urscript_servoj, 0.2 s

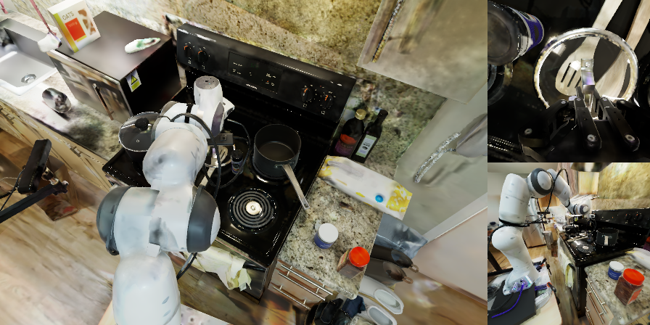R joints 6 27 7 -96 -1 128 -8, 683 155 115, 9 6 -99, -38 93 2, 18. Camera 73 -178 990, 53 19 -82, 32 -95 -1
servoj([0.1069, 0.4695, 0.1222, -1.6670, -0.0108, 2.2396, -0.1405])
rq_move(204)

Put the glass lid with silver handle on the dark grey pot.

servoj([0.1126, 0.4353, 0.1198, -1.6225, -0.0090, 2.1640, -0.1015])
rq_move(254)
